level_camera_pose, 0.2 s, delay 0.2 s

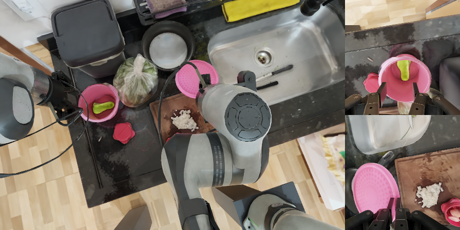R 86 659 173, -5 94 33, 13 33 -93, 7. L -292 693 167, 17 98 5, -17 -2 99, 46. Camera 861, 0 98 18, 100 0 0
R522665293495594533513533407007 L427673292517598505483498599046

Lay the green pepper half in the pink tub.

R506667290494593537515538409000 L415668285525596511505487599088
